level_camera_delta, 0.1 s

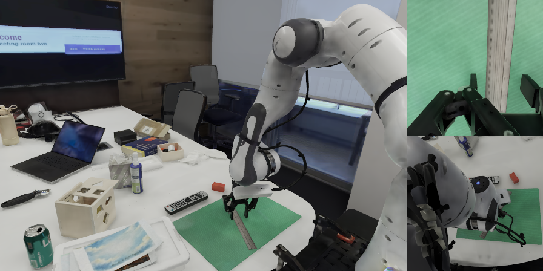R 154 638 841, 1 100 0, -98 1 -20, 55. Camera 662, 1 34 94, 100 -2 0

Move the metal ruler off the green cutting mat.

R499509502500500500501
